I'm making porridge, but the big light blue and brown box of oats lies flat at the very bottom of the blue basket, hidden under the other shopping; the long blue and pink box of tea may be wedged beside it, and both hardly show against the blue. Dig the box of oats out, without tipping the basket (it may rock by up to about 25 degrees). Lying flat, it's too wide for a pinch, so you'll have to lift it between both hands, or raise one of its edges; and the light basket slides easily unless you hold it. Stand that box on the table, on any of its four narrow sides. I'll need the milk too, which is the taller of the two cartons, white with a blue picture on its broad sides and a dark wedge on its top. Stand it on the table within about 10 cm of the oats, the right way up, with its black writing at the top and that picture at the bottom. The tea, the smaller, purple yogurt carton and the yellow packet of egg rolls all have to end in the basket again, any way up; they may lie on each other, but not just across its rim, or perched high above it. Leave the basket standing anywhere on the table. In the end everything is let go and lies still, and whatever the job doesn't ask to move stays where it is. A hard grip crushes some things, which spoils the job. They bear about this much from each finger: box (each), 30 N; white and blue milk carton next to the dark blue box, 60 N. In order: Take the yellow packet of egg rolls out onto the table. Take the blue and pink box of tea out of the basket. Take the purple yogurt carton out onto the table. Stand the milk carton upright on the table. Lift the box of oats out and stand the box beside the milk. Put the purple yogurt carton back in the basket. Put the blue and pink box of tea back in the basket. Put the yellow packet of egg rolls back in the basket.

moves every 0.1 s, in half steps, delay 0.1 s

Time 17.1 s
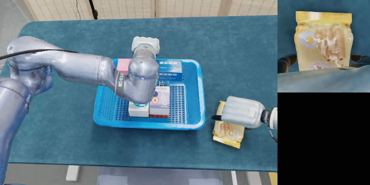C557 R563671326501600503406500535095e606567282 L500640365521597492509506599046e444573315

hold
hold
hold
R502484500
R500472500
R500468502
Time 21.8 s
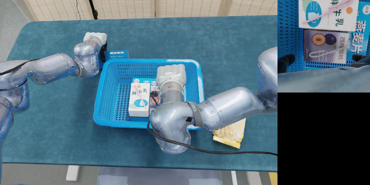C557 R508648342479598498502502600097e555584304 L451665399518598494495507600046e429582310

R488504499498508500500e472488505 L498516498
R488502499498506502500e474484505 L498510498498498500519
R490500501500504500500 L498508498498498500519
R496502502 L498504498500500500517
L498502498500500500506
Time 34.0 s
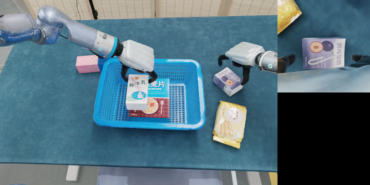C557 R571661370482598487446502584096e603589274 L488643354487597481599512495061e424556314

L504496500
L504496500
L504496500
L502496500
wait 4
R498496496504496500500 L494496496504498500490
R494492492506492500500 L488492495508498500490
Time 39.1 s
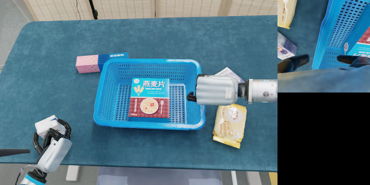C557 R537646342490589546401497486049e600600263 L416652318447520582584499555071e417607225

L500472498
L500486498e485484487
L500488498e484484491
L500486500
L500482500
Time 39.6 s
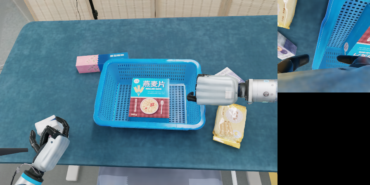C557 R537646342490589546401497486049e600600263 L416647318447520582584499555071e415604221

L500486500
L500486500
L500486500
L500492498
hold
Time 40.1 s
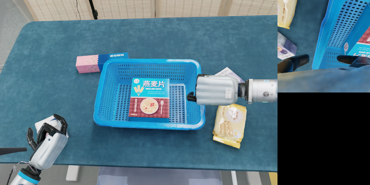C557 R537646342490589546401497486049e600600263 L416643318447520582584499555071e415602218

Le492496502
Le490496503
hold
hold
hold
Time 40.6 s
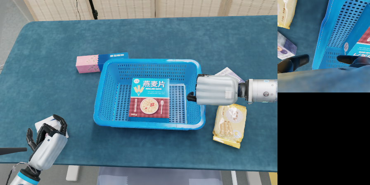C557 R537646342490589546401497486049e600600263 L416644317447520582584499555071e414601218

hold
hold
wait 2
L508498504496502500500
L516498507492504500500
L533496510482506501500
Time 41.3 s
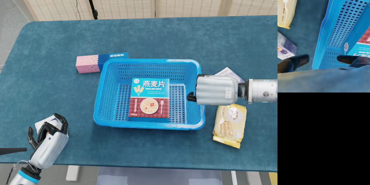C557 R537646342490589546401497486049e600600263 L418643319448522583585500553071e412598217

L545496514474508501500
L557490517470510502500
L559494517468512502500
L561492519468512502500
L561492521466514504500
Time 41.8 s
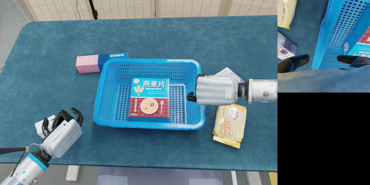C557 R537646342490589546401497486048e600600263 L433640324456544578589512544071e404588216

R500508500 L563490523466514504500
R500514500 L561492523468514504500
R500520498 L563492525470512502507
R498520498 L563494525472510501507
R498520498 L565498525476510501511
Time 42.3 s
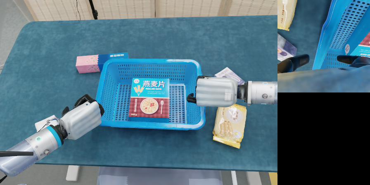C557 R538650342491588546401497486048e599601263 L449638330464565567593522529074e389578235

R498516500 L565502525476510501509
R498514500 L567500525476508501511
R498514498 L567498527476508501509
R498512498 L567500525476510499512
R500512498 L567500527478510499509
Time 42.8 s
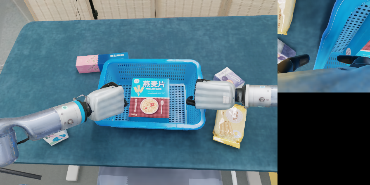C557 R538654342491588546401497486048e598602264 L468638336470580552595526515089e387570271

R498510500 L565502527478508501512e543442636
R498508500 L567502527476508501509e557432627
R498504498500500502460 L564504533480512505509
R500502498500500502460 L563512527474506503506
R498500500500500500483 L557518521476506507505
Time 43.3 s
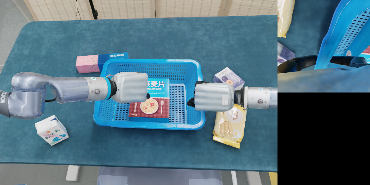C557 R537655342490588546401496486017e597603264 L482641342471588536595530505099e400558297

R500500500500500500487 L553520519478506509500
R500500500500500500487 L545522518480506509500
R500500500500500500487 L541518518482506509500
L537516514484504507500
L535514514486504505500
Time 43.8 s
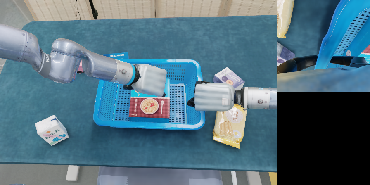C557 R537655342490588546401496486017e597603264 L494647347464591520593537495099e427542312

L531516510486504505500
L529514511488504507500
L526510507490506504500
L524510507492506504500e550506503
L518510507492504504500e538512502
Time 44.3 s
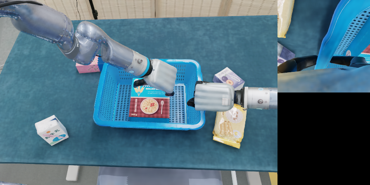C557 R537655342490588546401496486017e597603264 L499649349461592511591540490099e445539314

L516510507494506504500
L510506503
L510506501496502502500
L510506503494500502500
L508504504
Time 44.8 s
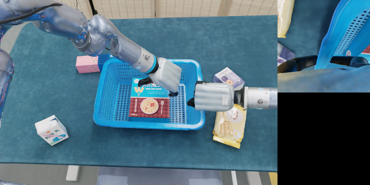C557 R537655342490588546401496486017e597603264 L502651350459591508590542487099e452541315

L508504502498504500500
L508506502496502502500
L508506502
L508504502496502502500
L504502500
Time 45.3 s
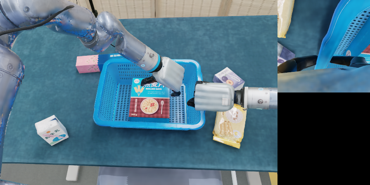C557 R537655342490588546401496486017e597603264 L504652351458591505589542485099e456543315

hold
hold
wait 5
L500512500498496498500
L500524498496490498500
L500536496496490500500
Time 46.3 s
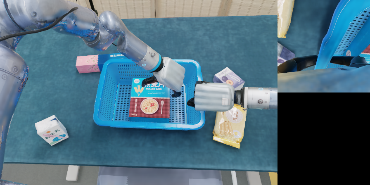C557 R537655342490588546401496486017e597603264 L504655350458591503590542486099e457545315

L500538498498492500500
L500538498
L500534500
L500526502
L500522502
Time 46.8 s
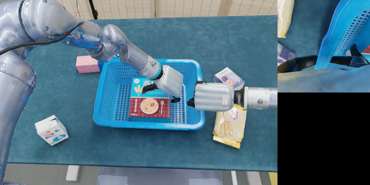C557 R537655342490588546401496486017e597603264 L504663350457590501590542488099e457551316

L486512503
L472504501
L458500502
L450502503
L450502503
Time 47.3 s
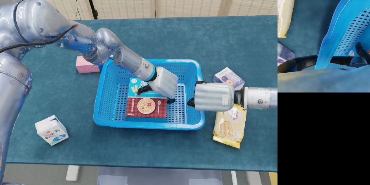C557 R537655342490588546401496486017e597603264 L497664351458591501590542488099e452553317

L454500502e456502504
L460500502e460502502
L462502506
L466502504
L468502502
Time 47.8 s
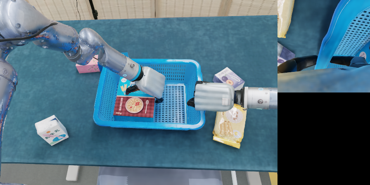C557 R537655342490588546401496486017e597603264 L488664351458591501590542488100e444553317

L472500501
L474500501
L476502501
L478502501
L484502499
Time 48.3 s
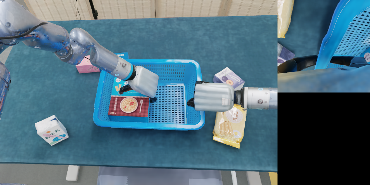C557 R537655342490588545401496486017e597603264 L484664352458591501590541488100e441552317

L482504501
L480504499
L476504501
L474504503
R504500502 L478504505
